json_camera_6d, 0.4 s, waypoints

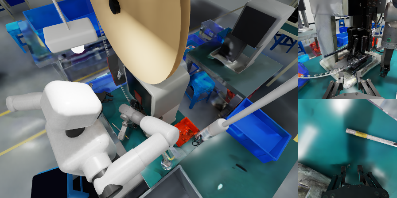R -128 218 1075, 1 52 86, -93 -30 19, 26. L -274 -8 1038, 99 12 1, -10 83 -54, 26. Camera 1049, 0 -54 -84
{"right": {"position": [-0.128, 0.218, 1.075], "rotation": [-0.361, 0.800, -0.479, -0.932, -0.304, 0.195], "gripper": 0.026}, "left": {"position": [-0.274, -0.008, 1.038], "rotation": [0.076, -0.538, -0.839, -0.099, 0.834, -0.543], "gripper": 0.026}}

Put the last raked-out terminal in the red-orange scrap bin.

{"right": {"position": [-0.122, 0.225, 1.090], "rotation": [-0.395, 0.775, -0.492, -0.919, -0.333, 0.214], "gripper": 0.026}, "left": {"position": [-0.274, -0.008, 1.038], "rotation": [0.075, -0.538, -0.840, -0.099, 0.834, -0.543], "gripper": 0.026}}
